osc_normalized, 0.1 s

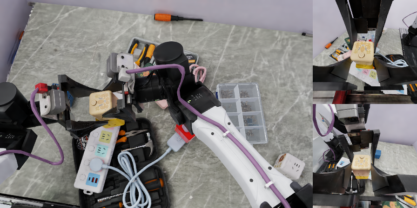R 318 142 237, -24 95 -18, 97 23 -5, 58. L 313 164 202, 36 -93 -7, -93 -36 -2, 77. Camera 157 -3 787, 30 5 -95, 15 -99 0

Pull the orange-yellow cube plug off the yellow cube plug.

[0.000, 0.000, 0.000, -0.002, 0.005, 0.003, 0.00, 0.008, 0.001, 0.006, 0.015, -0.008, -0.064, -0.77]
